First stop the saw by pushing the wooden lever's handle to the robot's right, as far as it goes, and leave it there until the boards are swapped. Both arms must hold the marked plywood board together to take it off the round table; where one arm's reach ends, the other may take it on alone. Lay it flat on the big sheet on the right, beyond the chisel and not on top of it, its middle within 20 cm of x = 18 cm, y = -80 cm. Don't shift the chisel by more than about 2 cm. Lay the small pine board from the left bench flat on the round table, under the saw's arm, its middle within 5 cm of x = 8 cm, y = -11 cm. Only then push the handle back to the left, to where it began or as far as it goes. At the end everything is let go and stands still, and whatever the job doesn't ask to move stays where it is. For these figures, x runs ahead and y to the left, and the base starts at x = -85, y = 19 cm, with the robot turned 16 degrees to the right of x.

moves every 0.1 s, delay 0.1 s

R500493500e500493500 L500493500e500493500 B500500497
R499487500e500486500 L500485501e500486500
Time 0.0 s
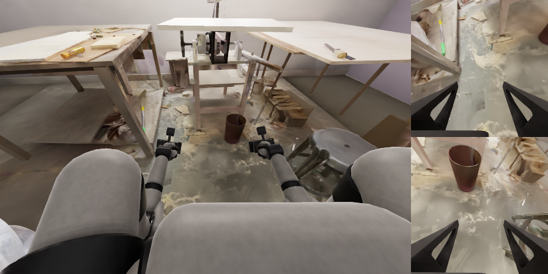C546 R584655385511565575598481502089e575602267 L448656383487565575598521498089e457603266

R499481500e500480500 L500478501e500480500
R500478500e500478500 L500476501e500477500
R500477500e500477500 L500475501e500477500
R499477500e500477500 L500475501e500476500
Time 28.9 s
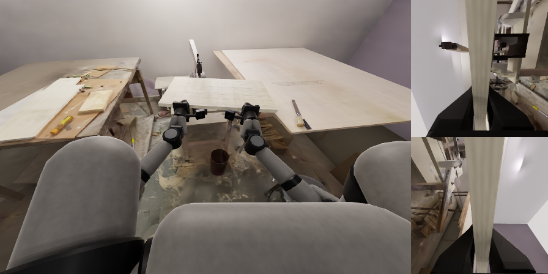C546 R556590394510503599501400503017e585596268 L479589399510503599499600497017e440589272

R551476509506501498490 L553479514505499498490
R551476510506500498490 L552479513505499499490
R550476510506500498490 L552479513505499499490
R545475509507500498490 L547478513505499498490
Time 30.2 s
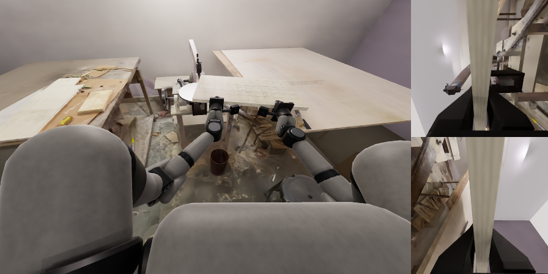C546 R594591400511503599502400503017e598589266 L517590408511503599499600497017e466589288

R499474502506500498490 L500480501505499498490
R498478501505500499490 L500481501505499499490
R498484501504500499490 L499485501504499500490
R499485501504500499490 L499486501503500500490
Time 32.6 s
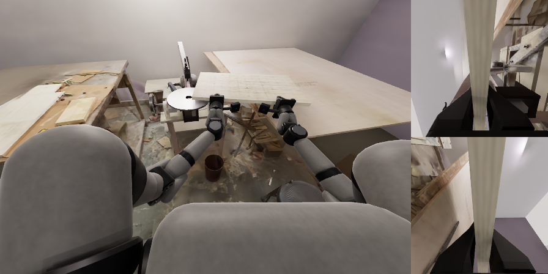C546 R594586401511498599500400498017e598588267 L517586408510499599501600501017e467589289

R500496500 L500495500 B519494495
R500496500 L500495500 B519494494
R500496500 L500495500 B518494494
R500496500 L501495500 B518495494
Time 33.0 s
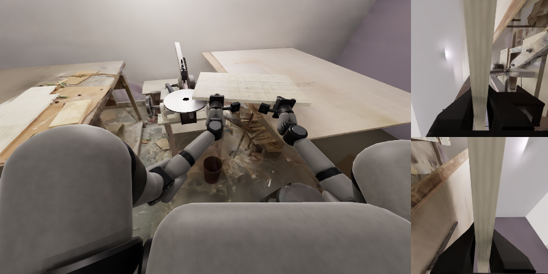C546 R594586401511498599500400498017e598588267 L517586408510499599501600501017e467589289

R500496500 L500495500 B518495494
R500496500 L500495500 B519495494
R500496500 L500495500 B519494495
R500496500 L500495500 B519494495
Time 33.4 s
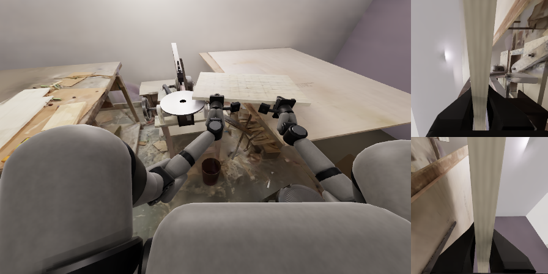C546 R594586401511498599500400498017e598588267 L517586408510499599501600501017e467589289

R500496500 L500495500 B519494494
R500496500 L500495500 B519494494
R500496500 L500495500 B518495494
R499496500 L501495500 B518495494
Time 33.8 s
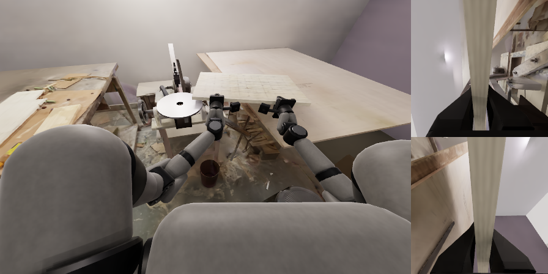C546 R594586401511498599500400498017e598588267 L517586408510499599501600501017e467589289

R499496500 L501495500 B518495495
R500496500 L500495500 B519494495
R500496500 L500496500 B519494494
R500496500 L501496500 B519494494
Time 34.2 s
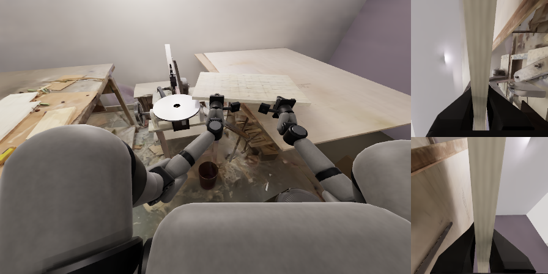C546 R594586401511498599500400498017e598588267 L517586408510499599501600501017e467589289

R500497500 L500495500 B519494494
R499496501 L500496500 B518495494
R500496500 L500496500 B518495495
R500496500 L500496500 B518495495
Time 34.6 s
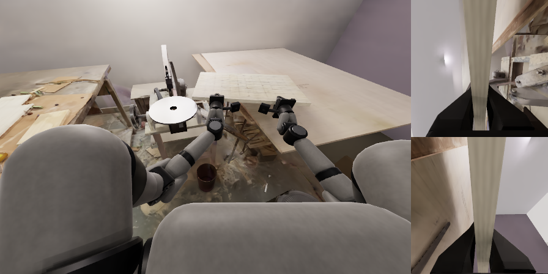C546 R594585401511498599500400498017e598588267 L517586408510499599501600501017e467589289

R500496500 L500496500 B519495494
R500496500 L500496500 B519494494
R500496500 L500496500 B519494494
R500496500 L501496500 B519494495
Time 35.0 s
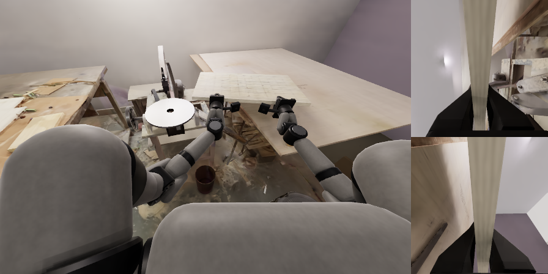C546 R594585401511498599500400498017e598588267 L517586408510499599501600501017e467589289

R500496500 L501496500 B519494495
R500496500 L500496500 B519495494
R500496500 L500496500 B518495494
R500497500 L500496500 B518495494
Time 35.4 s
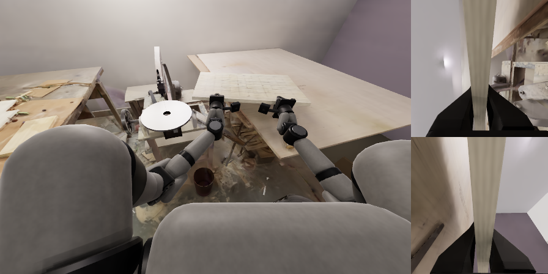C546 R594585401511498599500400498017e598588267 L517586408510499599501600501017e467589289

R500497500 L501496500 B518495494
R500497500 L500496500 B519494495
R500496500 L500496500 B519494495
R500496501 L501496500 B519494494
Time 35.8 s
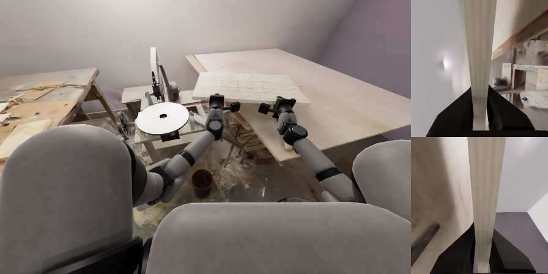C546 R594585401511498599500400498017e598588267 L517586408510499599501600501017e467589289

R500497500 L501496500 B519494494
R500497500 L500496500 B519495494
R500497500 L500496500 B518495494
R500497500 L501496500 B518495495
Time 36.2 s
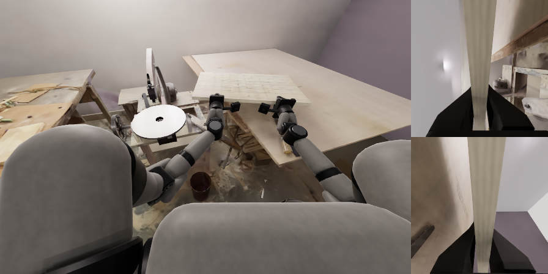C546 R594585401511498599500400498017e598588267 L517586408510499599501600501017e467589289

R500497500 L500496500 B518495495
R500497500 L501496500 B519494495
R500497500 L501496500 B519494494
R500497500 L500496500 B519494494
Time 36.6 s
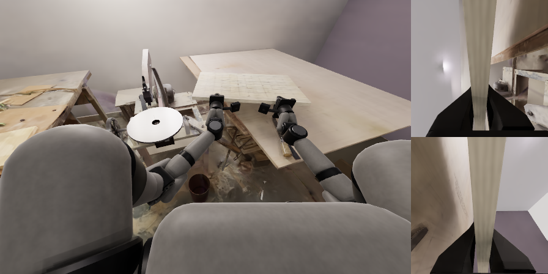C546 R594585401511498599500400498017e598588267 L517586408510499599501600501017e467589289

R500497500 L500496500 B519495494
R500497500 L501496500 B519495494
R500496500 L500496500 B518495495
R500497500 L500496500 B518495495
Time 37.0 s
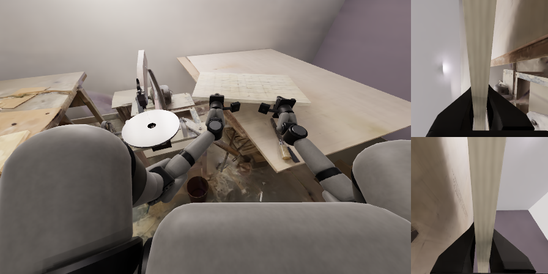C546 R594585401511498599500400498017e598588267 L517586408510499599501600501017e467589289

R500497500 L500496500 B518494494
R500497500 L500496500 B519494494
R500496500 L500496500 B519494494
R500496500 L500496500 B519495494
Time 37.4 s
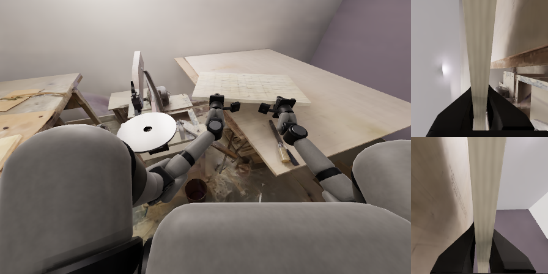C546 R594585401511498599500400498017e598588267 L517586408510499599501600501017e467589289

R500497500 L501496500 B519495494
R500497500 L500496500 B519495495
R500497500 L500496500 B519495495
R500497501 L500496500 B519494494
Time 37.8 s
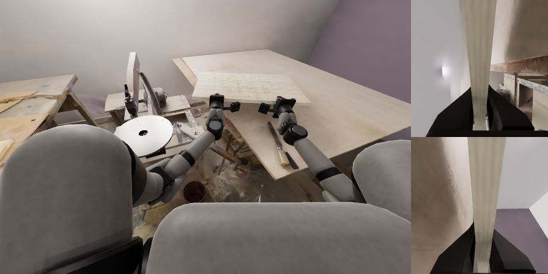C546 R594585401511498599500400498017e598588267 L517586408510499599501600501017e467589289

R500497500 L500496500 B518494494
R500497500 L501496500 B514496496
R500497500 L500497500 B509497498
R500497500 L500497500
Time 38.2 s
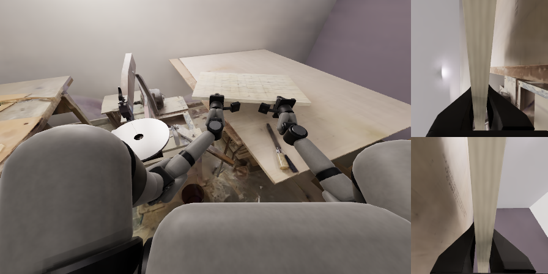C546 R594585401511498599500400498017e598588267 L517586408510499599501600501017e467589288

R500497500 L501497500
R500497500 L501496500
R500497500 L500497500
R505500505499499500490 L505500501499499500490
R510503509497498500490 L510503502498498500490
R521510517494496501490 L521510505494495500490
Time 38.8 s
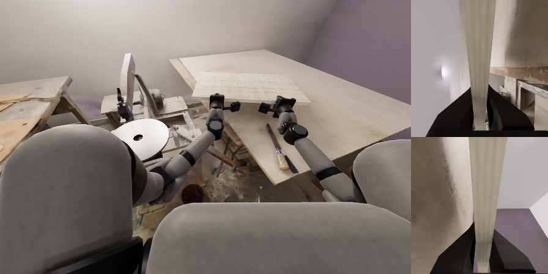C546 R594585402510499600499400499017e599587268 L518586409509499600501600501017e469588289

R529515523492494501490 L529515506491494501490
R533517525491493501490 L534518507490494500490
R533515525491494500490 L533516507490494500490
R526511519494496501490 L526510505493496500490
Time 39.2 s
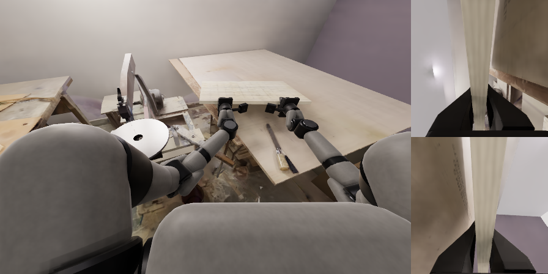C546 R604593411500510599499401510018e600581276 L527594411500511599501599489018e481585293

R517507513496498501490 L518506504496497500490
R509509508 L510509502498498500490
R506514504498500501490 L506513500498499501490
R503516501 L503514499
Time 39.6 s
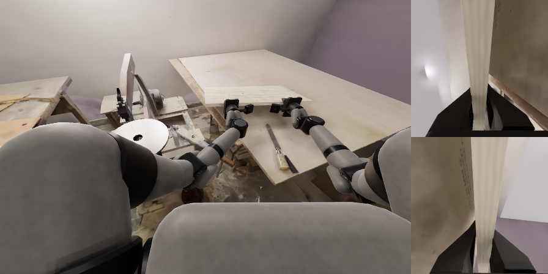C546 R610598415497516599498401516018e597575284 L533599413496517599502599483018e490581295

R503516500498500501490 L503515499498500500490
R502513499494500501522 L502514499493500500522
R502512498489501501522 L503513498489501499522
R503513497485501500540 L502515498485501499540
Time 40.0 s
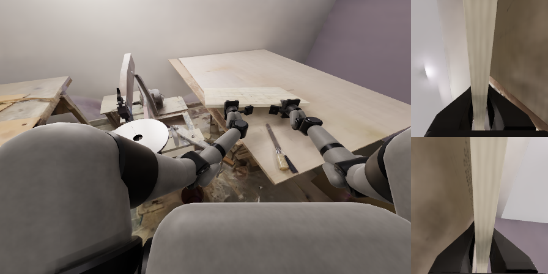C546 R609600417496518598498402518028e596573287 L534600413496518598501598482027e492580296

R507518495483502500523 L495522498482499500524
R510522494482503500531 L492526498480499500533
R510521494482503500521 L492524497481499500523
R512519494481503500519 L493523497481499500521
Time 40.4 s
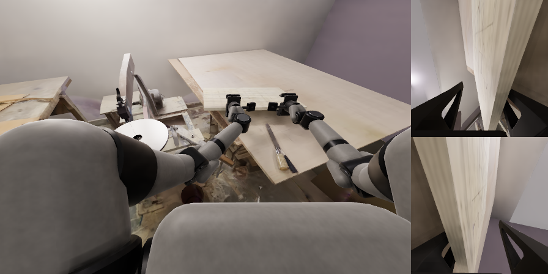C546 R607601418495534594497406534076e597571286 L536600414498534594502594466073e491577298

R513518495481503500509 L492523498481498500511
R514517495482503500500 L492523498481498500506
R514518495482503500500 L492524498480498500500
R512519494481503500500 L490526497479498500500
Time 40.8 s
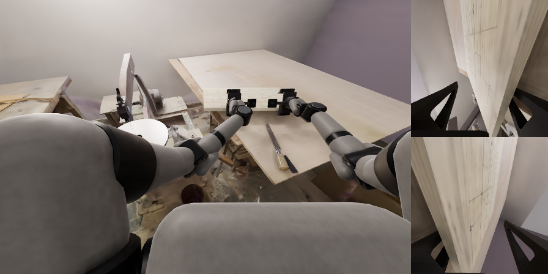C546 R607602419496551586496414551090e597566290 L537601415499550587502587450089e491572301

R512518493481503500500 L490525496479498500500
R511518492482503500500 L490524495480498500500
R510518491482502499500 L491524494480498500500
R509517484485502500500 L491524487483498500500
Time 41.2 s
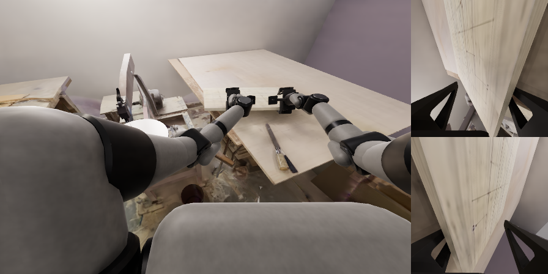C546 R608605419497567574496426567090e595560294 L536603415499566575502575434089e492566304

R510514479489503501500 L493521481487498499500
R512514474492503501500 L493523476490498500500
R517517471493504500500 L486529475491497500500
R519520470494504500500 L484533474491497500500
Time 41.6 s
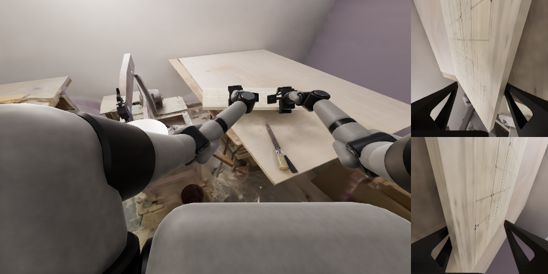C546 R605604415495572569495430572091e598560292 L539600411500570572501571430089e491565304

R517520472494504500500 L484531476491496501500e482510496
R515518479494503501500 L486529483491497501500e489504498
R517528482492504501500 L487527490491498501500
R518535482490505501500 L486522494492497500500
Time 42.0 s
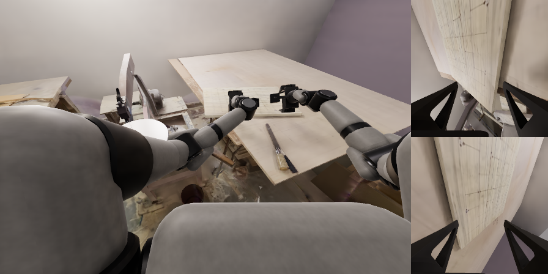C546 R606599412496569572494428569090e604561286 L539603406500571570501570429089e487569303

R516534483491504501500 L487523493492497500500
R516533483491504501500 L487524493492497500500
R516533483491504501500 L487524493492497500500
R512525487493503501500 L489517495494498500500
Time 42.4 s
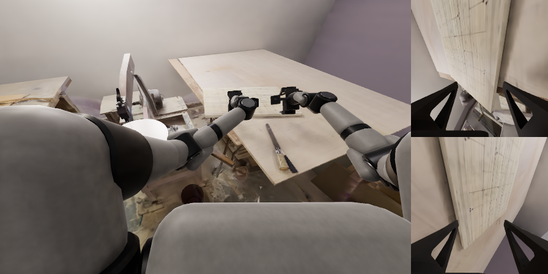C546 R608603410496571570495430571090e604561286 L538604405500572569502569428089e486569303

R505511493496502500500 L493513496496498501500
R502502497 L496506498
R501500498
R501498499 L501497500
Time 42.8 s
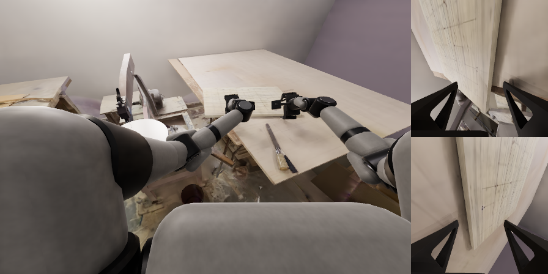C546 R610608408498575567497433574090e604562285 L535609404497575566503566425089e486569302

R500498500 L501497500
R500498500 L501497500
L501497500
L501497499
R500498500 L501497500
R500497500 L501498500
R500498500 L501497500
R499498500 L499498500
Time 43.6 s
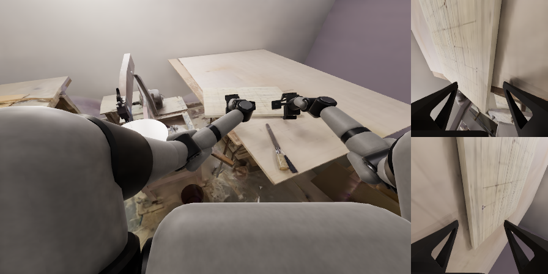C546 R610608407498575566497434575090e604562285 L535609404498576565503565424089e486569302

R499497500 L499498500
R499497500 L500497500
R500498500 L500497500
L500497500
L499498500
R500498500 L499497500
R501489498502500501500 L500490499502499499500
R501481496504501502500 L500482497504499498500
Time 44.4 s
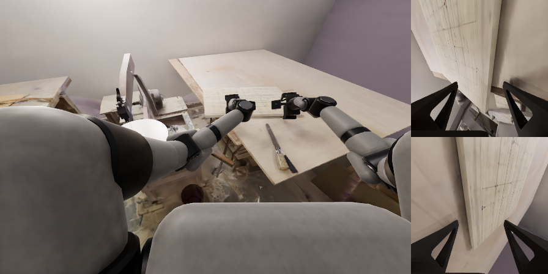C546 R610608407498575567497433574090e605562284 L535608404498575566504566425089e485569302

R504466490507504504500 L500467493507498497500
R508456485509506506500 L498457490509497497500
R516468473507509511470 L491445493511497493500
R523486463503513516470 L485438496513497490500
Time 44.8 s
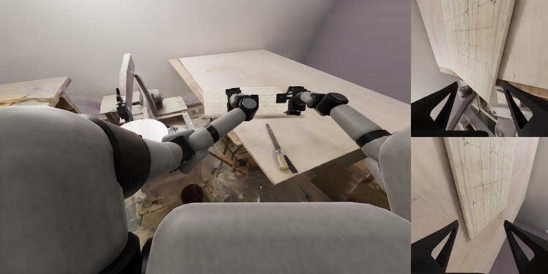C546 R610594403495567574508427568083e611562276 L535595401500568573511573432089e481571302

R527504455499515519484 L478435499513496488500
R528510452498515521500 L476438501512496488500
R527509452498514521500 L476438501512497487500
R526511452497514521500 L478438500512497487500
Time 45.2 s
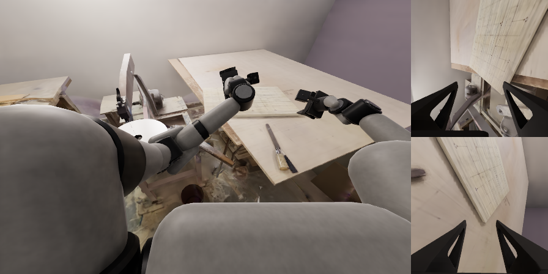C546 R621591386491564577543433561059e619563259 L528569400507554584527580447089e473571302

R523513452497514522500 L478437500512497486500e489494501
R522514451497515523500 L479440500511497486500e492494502
R521513452498515525500 L478438500512497487500
R521509453499515525500 L480433499513498487500
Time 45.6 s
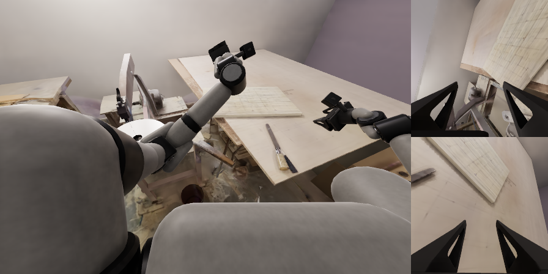C546 R632593368489562578573452549059e617573243 L519546401512538592545581461089e469571302

R523505454499515524500e482522473 L484440498512498488500
R523503455500514524500e482517476 L488446498511499489500
R522503458500514522500 L494460499508500492500
R522504460499514521500 L495469499506500494500
